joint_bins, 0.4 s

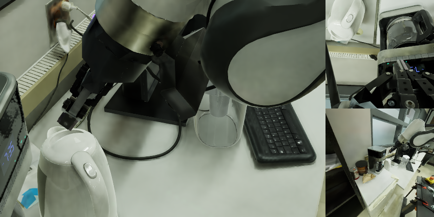R joints -2 -3 1 -129 -7 157 11, 641 -12 336, 52 -4 -85, 8 100 0, 0. Camera 441 442 711, 14 -79 -60, -98 -18 0

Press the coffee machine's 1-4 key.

128 128 128 128 128 128 128 0
